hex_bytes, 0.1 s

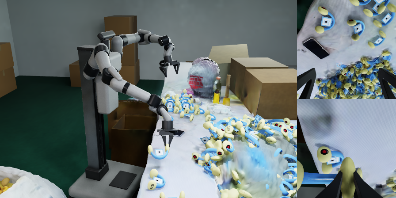R 95 696 1195, -2 91 -42, 100 1 -2, 13. L 164 490 1858, 24 96 -17, 87 -13 47, 89. Camera 820, 0 34 94, 100 0 0

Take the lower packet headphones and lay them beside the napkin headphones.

82E807861809800803EB6800800800800800800002
